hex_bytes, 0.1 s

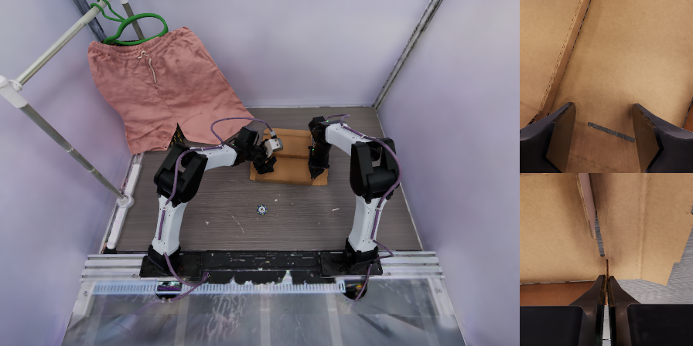R 209 827 459, -1 100 1, 98 1 -20, 1. L 35 834 521, 77 61 21, 26 1 -97, 55. Camera 855, -1 87 49, 100 1 0

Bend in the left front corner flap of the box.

8017FB8008017FE821FFF800800800800800800647
